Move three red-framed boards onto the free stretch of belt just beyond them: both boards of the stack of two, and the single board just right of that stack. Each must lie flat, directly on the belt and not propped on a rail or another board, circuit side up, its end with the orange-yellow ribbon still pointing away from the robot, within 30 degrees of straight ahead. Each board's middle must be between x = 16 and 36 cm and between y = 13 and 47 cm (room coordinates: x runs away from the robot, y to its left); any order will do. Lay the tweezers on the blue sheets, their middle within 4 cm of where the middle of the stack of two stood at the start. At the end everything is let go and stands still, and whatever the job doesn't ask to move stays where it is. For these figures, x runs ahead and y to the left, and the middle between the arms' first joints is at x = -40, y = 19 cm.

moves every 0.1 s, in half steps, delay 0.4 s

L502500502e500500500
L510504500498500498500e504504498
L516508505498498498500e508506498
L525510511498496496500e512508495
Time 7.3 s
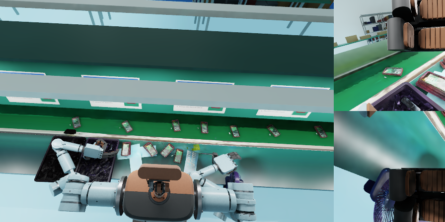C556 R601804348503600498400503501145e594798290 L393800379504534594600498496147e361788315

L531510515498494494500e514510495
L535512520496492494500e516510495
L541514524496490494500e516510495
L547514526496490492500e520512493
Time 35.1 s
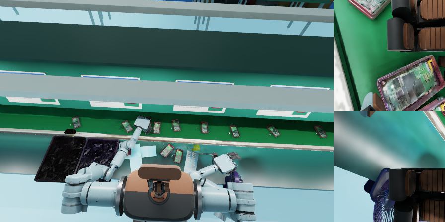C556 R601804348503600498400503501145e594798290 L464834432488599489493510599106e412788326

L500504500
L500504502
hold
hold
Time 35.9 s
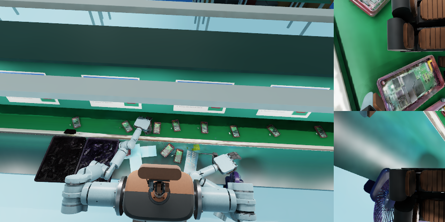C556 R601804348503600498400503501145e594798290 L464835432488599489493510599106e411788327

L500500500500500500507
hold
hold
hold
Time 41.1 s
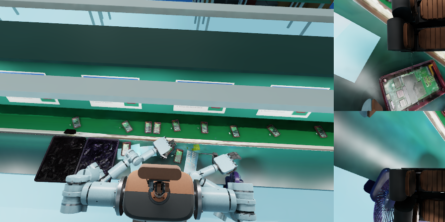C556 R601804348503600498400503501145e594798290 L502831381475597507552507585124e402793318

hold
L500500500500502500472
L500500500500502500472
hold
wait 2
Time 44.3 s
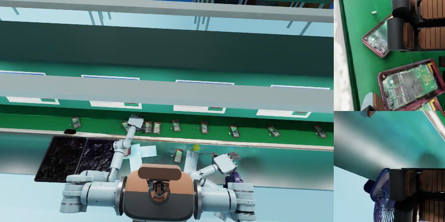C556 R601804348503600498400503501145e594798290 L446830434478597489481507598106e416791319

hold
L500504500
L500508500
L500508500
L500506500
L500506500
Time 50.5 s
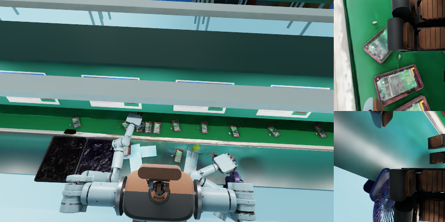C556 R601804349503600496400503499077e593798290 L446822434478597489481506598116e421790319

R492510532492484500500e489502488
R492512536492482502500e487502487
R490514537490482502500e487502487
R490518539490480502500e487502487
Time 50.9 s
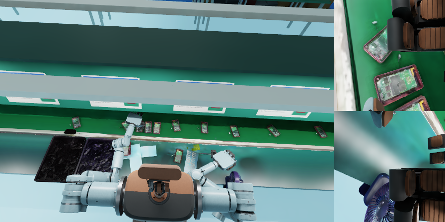C556 R600805355503600491401502489077e592799288 L446822434478597489481506598116e421790319

R488520541490478502500e487502483
R486520539490476502500e485502481
R486522539492476504500e485502479
R486524537494476504500e483502479
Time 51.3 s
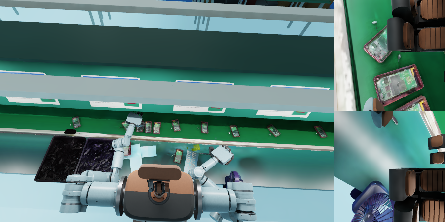C556 R598808364504599485403500474077e590799285 L446822434478597489481506598116e421790319

R484526535494474504500e483500477
R483526531494474504500e483500477
R483526529496474504500e481500477
R481526527498474504500e479498477
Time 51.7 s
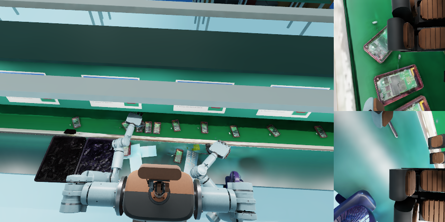C556 R595813373506598480410496456077e586800281 L446822434478597489481506598116e421790319

R479526523500474504500e479498477
R481524519502476506500e479498477
R481522517502476506500e479496477
R482520511504478504500e479496477
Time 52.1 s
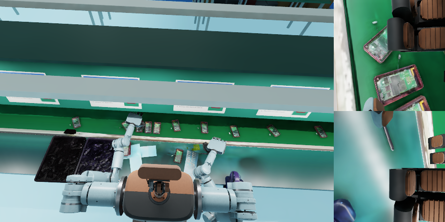C556 R591818380508597478422492438077e582800276 L446822434478597489481506598116e421790319

R484516507506480506500e479494477
R486516503506480504500e479494477
R486512501510482504500e479494477
R486512497510484506500e479492477
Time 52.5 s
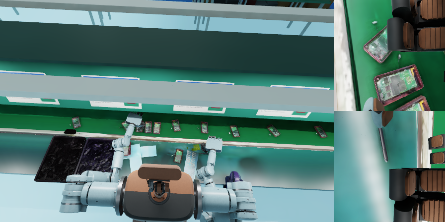C556 R586823384508598482436492424078e578799271 L446822434478597489481506598116e421790319

R488508495510484504500e479492479
R490504492510486504500e479492481
R491502488512488503500e481492481
R495500486512490503500e483492481
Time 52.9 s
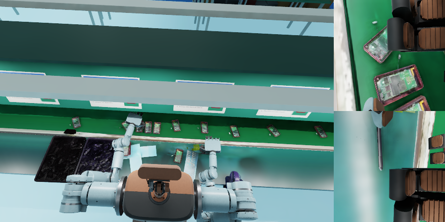C556 R583825385508599491449496414078e573797266 L446822434478597489481506598116e421790319

R495500486510492502500e485492483
R497498486512494499500e481492485
R497498484510494502500e483492487
R497498484508494502500e487494489
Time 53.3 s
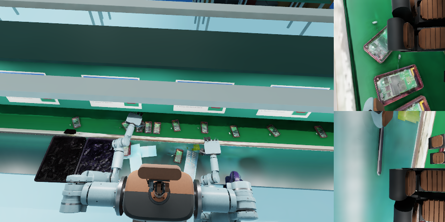C556 R581825383506600501458503409078e569796262 L446822434478597489481506598116e421790319

R499496488508496500500e490494490
R499496488508498502500e492494492
R500498490506498500500e494496492
R498498492e496498496
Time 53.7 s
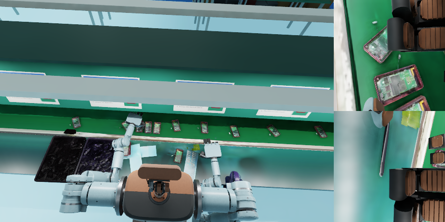C556 R580825380507599509463511408078e566794259 L446822434478597489481506598116e421790319

R500498496502500500500e496498498
Re498500500
hold
hold
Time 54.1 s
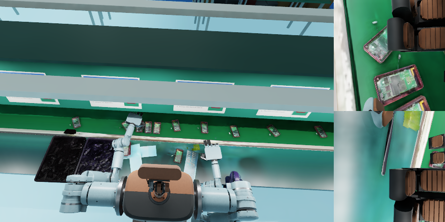C556 R580824378506599513464515408078e564793257 L446822434478597489481506598116e421790319

hold
hold
R498510500500500500460
R496518500500500500460
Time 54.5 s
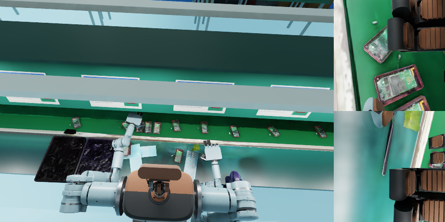C556 R580824378506599514464516408078e564793257 L446822434478597489481506598116e421790319

R496518500500500502489
R496514500500500502491
R496514500
R496512500
R496510500e482498511
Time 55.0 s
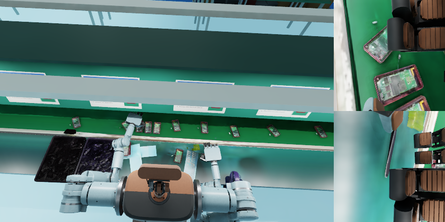C556 R579827377506599514464516408032e563792257 L446822434478597489481506598116e421790319

R498510500e483496513
R498510500
R498508500
R498506500
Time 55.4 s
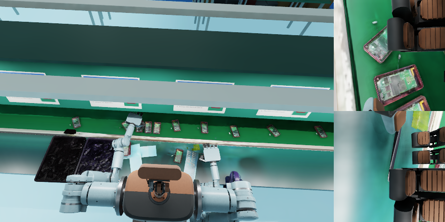C556 R579830377506599514464515408027e561792258 L446822434478597489481506598116e421790319

R500506500
R500506500
R500506500
R500506500
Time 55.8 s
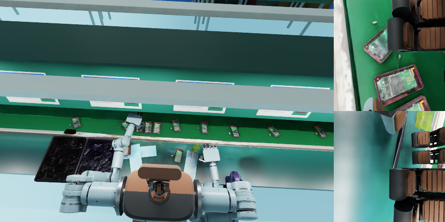C556 R578831377506599514464515408027e560792260 L446822434478597489481506598116e421790319

R500506500
R500506500
R500504500
R500504500
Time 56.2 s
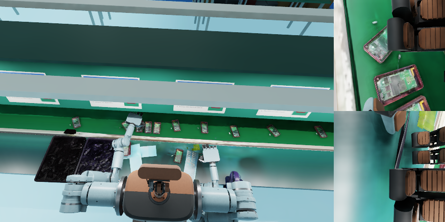C556 R578833377506599514464515408027e559792260 L446822434478597489481506598116e421790319

R500504500
R500504500
R500504500
R500506500
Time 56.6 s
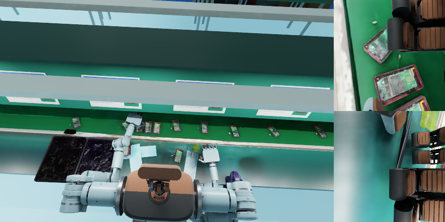C556 R578834377506599514464515408027e559792261 L446822434478597489481506598116e421790319

R500506500
hold
hold
hold
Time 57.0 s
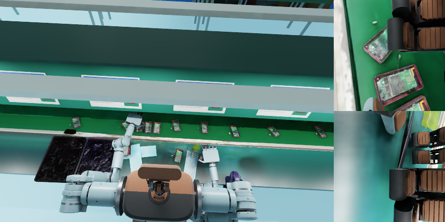C556 R578835377506599514464515408027e559792261 L446822434478597489481506598116e421790319

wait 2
R500502500500500500484
R500504500500500500484
R500504500
R500506500
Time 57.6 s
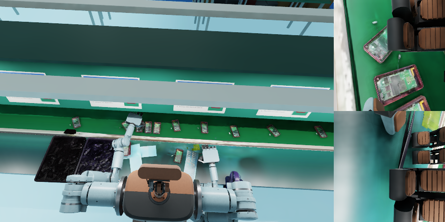C556 R578835377506599515464516408027e559792261 L446822434478597489481506598116e421790319

R500506500
hold
hold
hold
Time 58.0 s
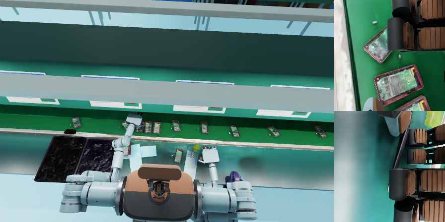C556 R578836377506599514464515408010e559792261 L446822434478597489481506598116e421790319

hold
R500500500500500500496
hold
hold
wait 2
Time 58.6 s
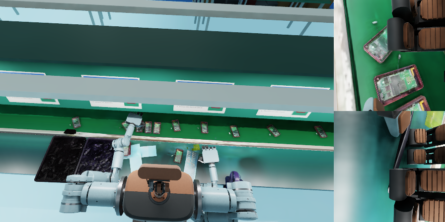C556 R578836377506599515464516408008e559793261 L446822434478597489481506598116e421790319

hold
R500488500494500502500
R500476500490500502500
R502472500492498500500
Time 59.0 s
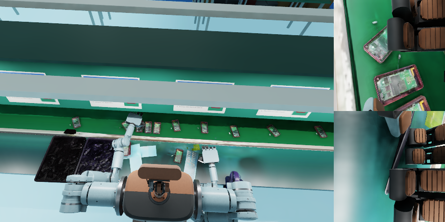C556 R578836377506599515464516408007e560793261 L446822434478597489481506598116e421790319

R502472500490498502500
R502472500490500502500
R502480500492500500500
R502492500
hold
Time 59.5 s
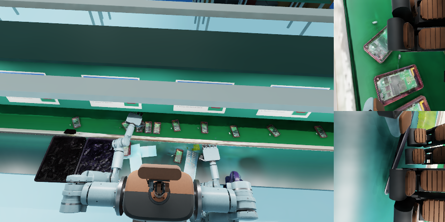C556 R578831377501600506464506407007e563793259 L446822434478597489481506598116e421790319

hold
hold
R492498502500500502500e498500502
R467496514500494506500e498502510
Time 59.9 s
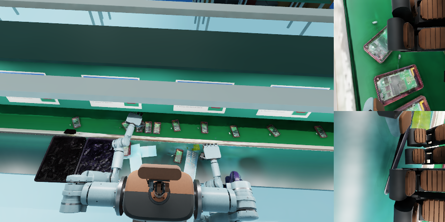C556 R578828378501600503464503407007e569794257 L446822434478597489481506598116e421790319

R431492525501488512500e501506520
R402486535499484516500e503508530
R374480538497480520500e506510540
R354474537499474516500e506510548
R335470528497470518500e505508554
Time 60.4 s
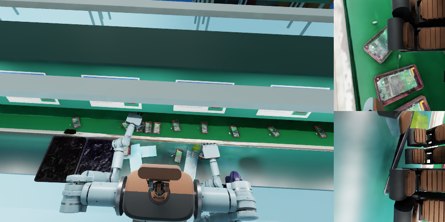C556 R571827380497600503468502405007e569795260 L446822434478597489481506598116e421790319

R329468518495470514500e505506560
R328472506496470508500e503502564
R329476492496470506500e495496566
R339482480494472502500e503496572
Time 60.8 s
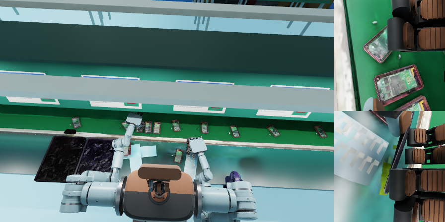C556 R538822387479598497487495401007e570797270 L446822434478597489481506598116e421790319

R361496473500474492500e501490570
R374506468498476492500e495486568
R395516471501480488500e495482568
R417522474505486488500e497480564
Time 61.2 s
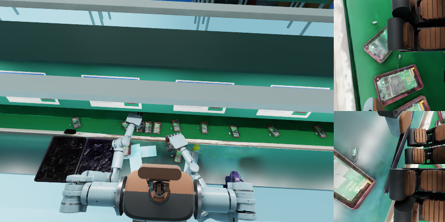C556 R500817386475596489509491401007e570797284 L446822434478597489481506598116e421790319

R439528483509488486500e497478558
R456532492513490483500e495476554
R470530499515494485500e494476548
R482528509515494487500e494476542
